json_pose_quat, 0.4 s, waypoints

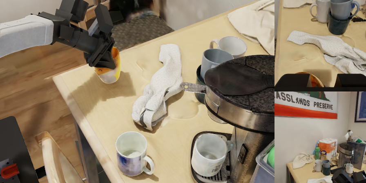R 503 240 109, 77 -21 -60, -26 -97 0, 10. Camera 217 -438 805, 32 59 -74, 88 -48 0
{"arm": {"position": [0.503, 0.240, 0.109], "rotation": [0.059, 0.886, -0.116, 0.445], "gripper": 0.010}}

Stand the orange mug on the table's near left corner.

{"arm": {"position": [0.455, 0.257, 0.113], "rotation": [0.029, 0.884, -0.106, 0.455], "gripper": 0.000}}
